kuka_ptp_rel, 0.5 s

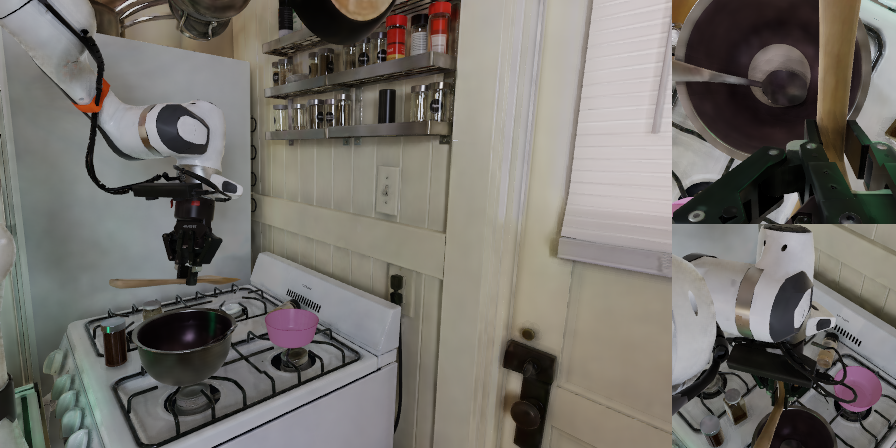R joints 21 -17 0 -147 -5 114 -3, 335 104 214, -21 -16 -96, -43 90 -5, 21. Camera 77 -646 463, 64 75 -18, 76 -64 2

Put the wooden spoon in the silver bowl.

PTP_REL {A1 -0.43, A2 -4.13, A3 -1.10, A4 -2.61, A5 -9.99, A6 -11.97, A7 -16.40}
GRIP(0.0)
